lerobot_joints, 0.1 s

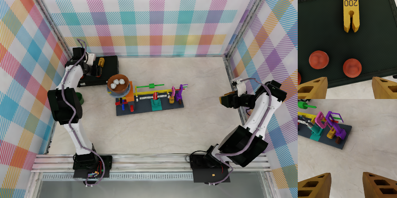R joints -41 77 74 -82 -50 -64, 256 -355 241, 54 54 -64, 51 -82 -25, 36. L joints 6 113 95 -37 7 9, 514 342 139, 56 -6 -82, -9 -100 1, 50. Camera -163 1 960, 50 1 -87, -1 -100 -1
{"right_j1.pos": -40.8, "right_j2.pos": 77.0, "right_j3.pos": 73.7, "right_j4.pos": -81.8, "right_j5.pos": -50.0, "right_j6.pos": -64.0, "right_grip.pos": 38, "left_j1.pos": 6.2, "left_j2.pos": 113.3, "left_j3.pos": 95.2, "left_j4.pos": -37.0, "left_j5.pos": 6.9, "left_j6.pos": 9.1, "left_grip.pos": 54}

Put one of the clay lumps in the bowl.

{"right_j1.pos": -40.8, "right_j2.pos": 77.0, "right_j3.pos": 73.7, "right_j4.pos": -81.8, "right_j5.pos": -50.0, "right_j6.pos": -64.0, "right_grip.pos": 38, "left_j1.pos": 5.0, "left_j2.pos": 114.6, "left_j3.pos": 96.9, "left_j4.pos": -41.8, "left_j5.pos": 5.0, "left_j6.pos": 7.8, "left_grip.pos": 54}
